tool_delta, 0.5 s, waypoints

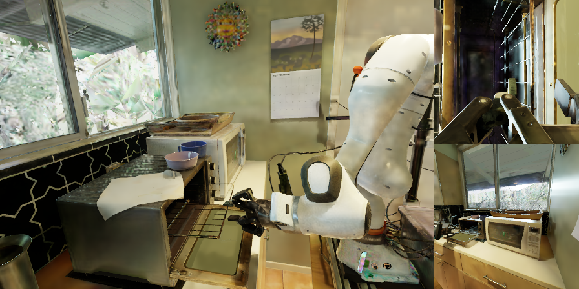R 21 346 569, -79 25 57, 26 96 -7, 45. Camera 498, -1 24 97, 100 5 0

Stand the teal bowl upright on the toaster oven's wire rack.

R502497500501501500499
